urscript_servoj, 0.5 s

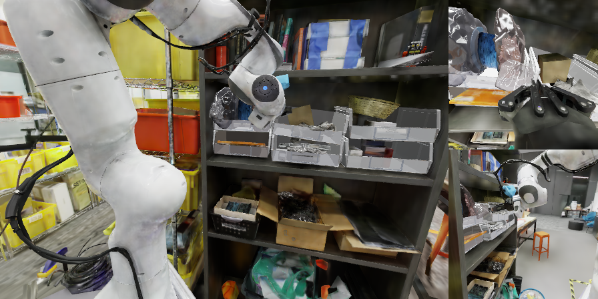R joints 12 -17 -7 -135 117 156 45, 611 82 209, 85 45 -29, 50 -85 15, 8. Camera -100 -380 289, 65 71 -27, 74 -67 1
servoj([0.2049, -0.2964, -0.1160, -2.3635, 2.0356, 2.7219, 0.7825])
rq_move(231)

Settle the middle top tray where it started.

servoj([0.2075, -0.3086, -0.1143, -2.3695, 2.0367, 2.7162, 0.7897])
rq_move(254)
